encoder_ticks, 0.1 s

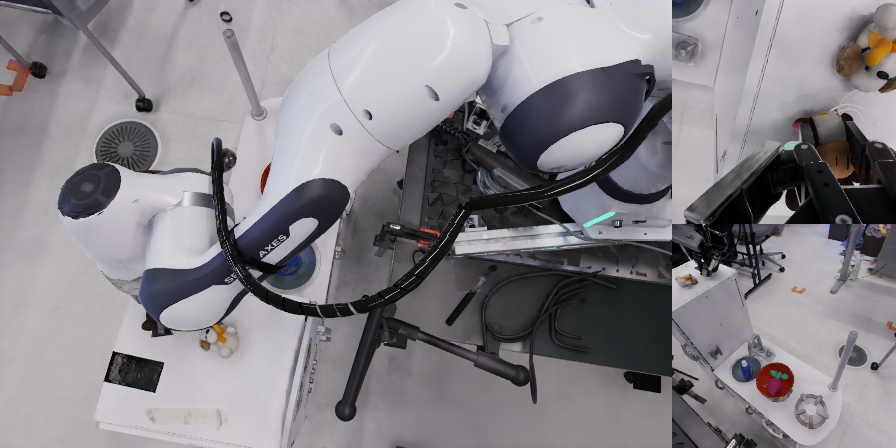R joints 17 50 11 -78 8 131 -2, 659 371 411, -6 26 -96, -35 90 27, 28. Camera 396 396 1221, 6 -26 -96, -98 -21 0
2241,2618,2178,1165,2140,3536,2028,28

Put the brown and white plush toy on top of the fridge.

2254,2642,2176,1195,2141,3538,2046,0
